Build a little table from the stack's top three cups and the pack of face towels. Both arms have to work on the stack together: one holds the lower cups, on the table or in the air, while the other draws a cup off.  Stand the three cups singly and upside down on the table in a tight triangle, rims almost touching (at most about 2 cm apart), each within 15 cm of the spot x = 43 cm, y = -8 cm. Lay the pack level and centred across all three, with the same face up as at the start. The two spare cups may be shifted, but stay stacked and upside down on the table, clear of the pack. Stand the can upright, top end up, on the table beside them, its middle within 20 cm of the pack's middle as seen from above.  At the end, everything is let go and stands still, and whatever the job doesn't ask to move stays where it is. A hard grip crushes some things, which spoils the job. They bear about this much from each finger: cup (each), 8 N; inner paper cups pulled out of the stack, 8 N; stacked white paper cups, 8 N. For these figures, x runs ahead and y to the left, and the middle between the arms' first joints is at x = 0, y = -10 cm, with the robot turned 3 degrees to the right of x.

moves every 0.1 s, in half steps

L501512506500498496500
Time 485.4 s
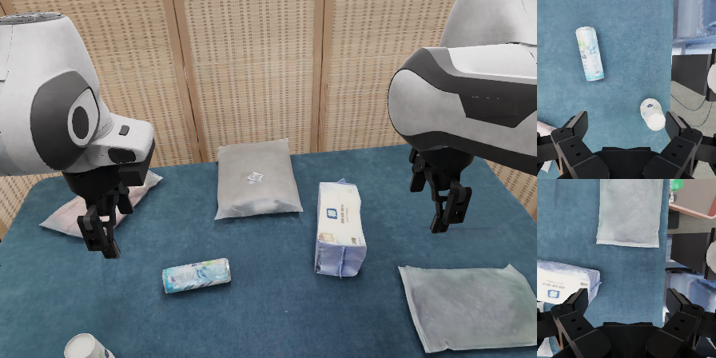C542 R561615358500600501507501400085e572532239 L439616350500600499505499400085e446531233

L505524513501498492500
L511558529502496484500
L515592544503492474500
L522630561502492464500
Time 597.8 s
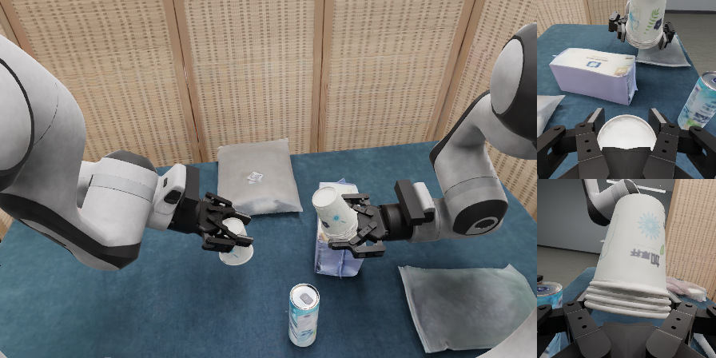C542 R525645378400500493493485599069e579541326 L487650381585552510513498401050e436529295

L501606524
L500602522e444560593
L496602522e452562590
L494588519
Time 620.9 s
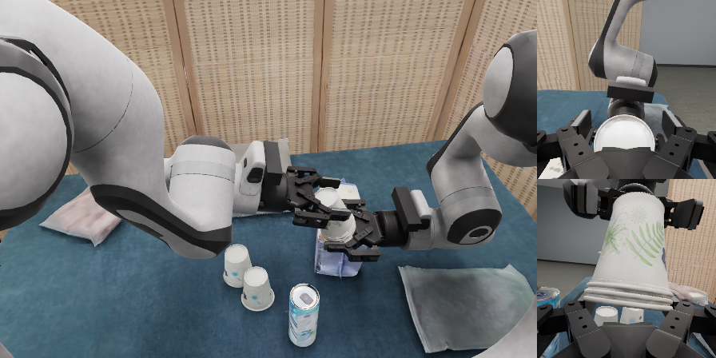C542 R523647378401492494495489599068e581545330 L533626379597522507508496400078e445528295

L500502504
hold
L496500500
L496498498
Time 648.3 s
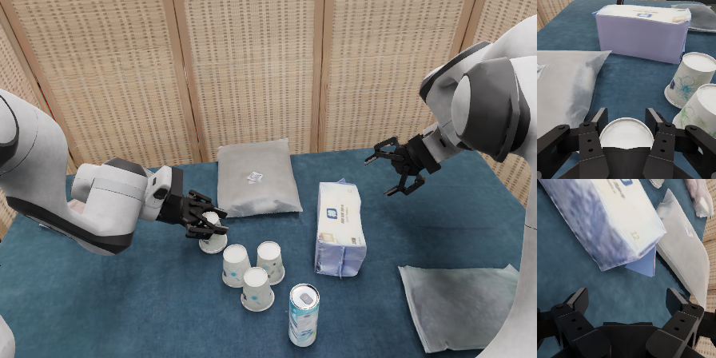C542 R565667438427568507448439560085e579555340 L469674408583555512515500401044e412552321

R500490500 L488504501499508508500
R500492498 L492502501499506506500
R498494496 L496498500
R499494494 L498496498
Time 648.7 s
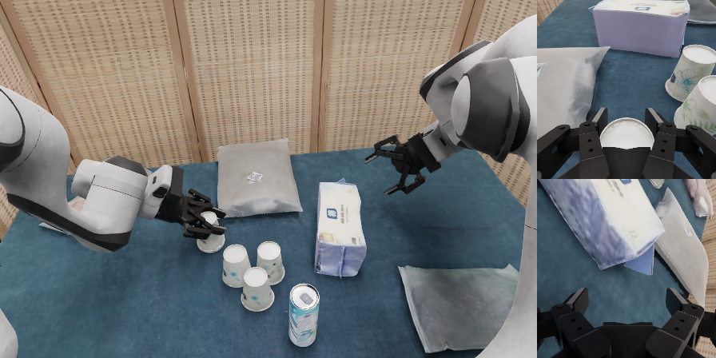C542 R565667438428569508448439560085e579555340 L468674409582557510512502401044e413553322

R499494494 L498496496
R499494494 L499496494
R499494494 L498496496
R499494494 L498496496
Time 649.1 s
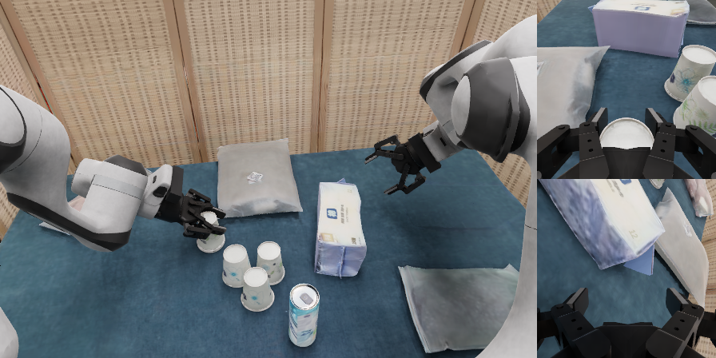C542 R565667438428569508448439560085e579555340 L468675409582557510512500401044e413553322

R499494494 L498496496
R499494494 L498496496
R499496494 L498496496
R499498492 L498496496
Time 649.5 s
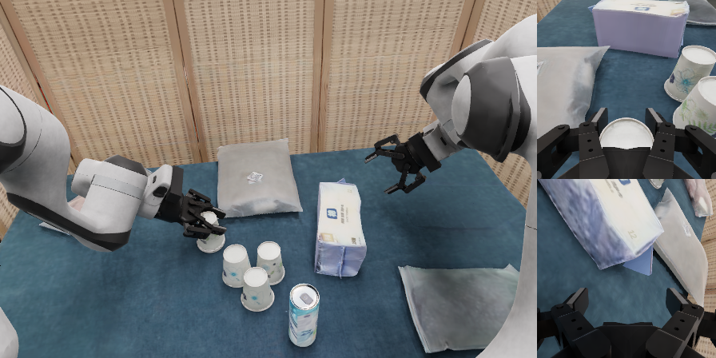C542 R565666438428569508448438559085e579555339 L468674409582557510512500401044e413553322

R499498494 L498496496
R499500494 L498496496
L500496496
L500498496
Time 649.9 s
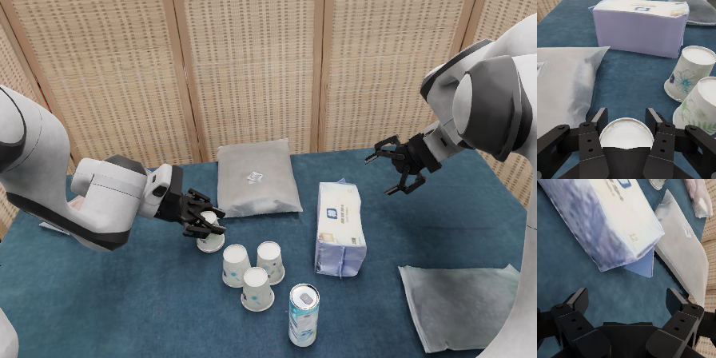C542 R565666437427568508448439560085e579554339 L468674409582557510512500401044e413552322

L500498496
hold
hold
hold
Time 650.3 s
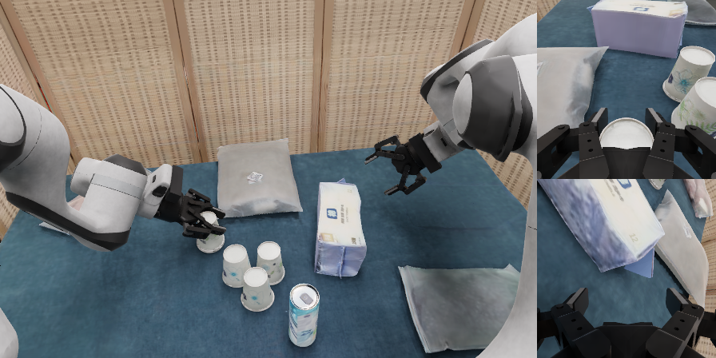C542 R565666437427568507448439560085e579554339 L468674408582557509511500401044e413552321

hold
hold
hold
R500500502500500500477 L500500502500498500524
R500500502500500500477 L500500502500498500524
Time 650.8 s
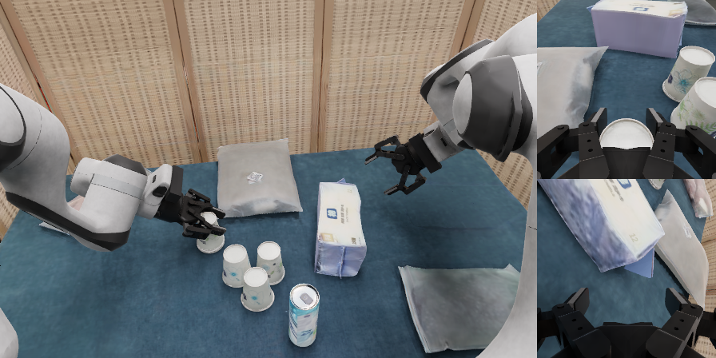C542 R565666437427568507448439560083e579554339 L468674408582557509511500401045e413552321

R500500502500500500479 L500500502500498500523
R500500502500500500493 L500500502500498500509
hold
hold
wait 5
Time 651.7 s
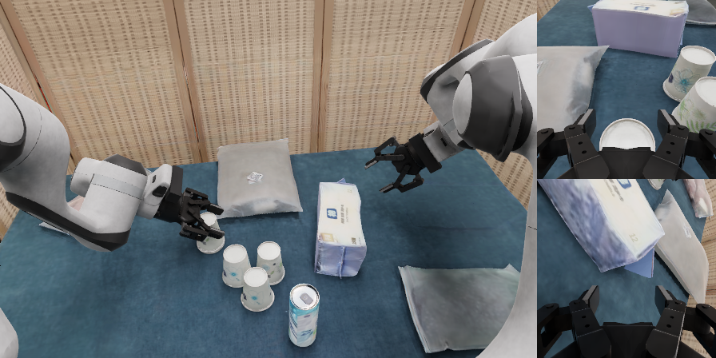C542 R565666437427568507448439560062e579554339 L468674408581557510512500401068e414552321

L498486500
L496470500
L490438499
L488410497
L506400485494496503488
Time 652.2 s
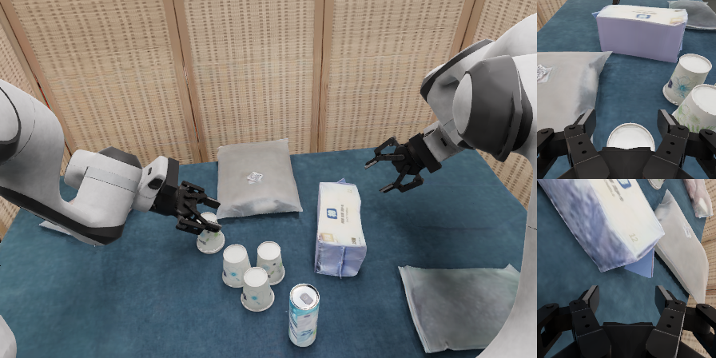C542 R565666437427568507448439560062e579554339 L466667409581558511513500401067e416548318

L525402472489492507488
L570418449478484518489
L606432431469478523500
L634458416462472532500
